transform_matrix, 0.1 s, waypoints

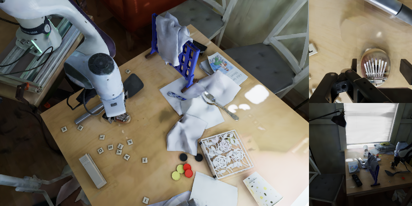R 486 -251 37, -3 1 -100, 18 98 0, 71. Camera 738 -534 820, -14 43 -89, 95 30 0
matrix: -0.984 0.177 -0.030 0.486 0.177 0.984 0.009 -0.251 0.031 0.004 -1.000 0.037; gripper: 0.071

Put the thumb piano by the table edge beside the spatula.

matrix: -0.983 0.183 -0.007 0.494 0.183 0.983 0.000 -0.253 0.007 -0.002 -1.000 0.017
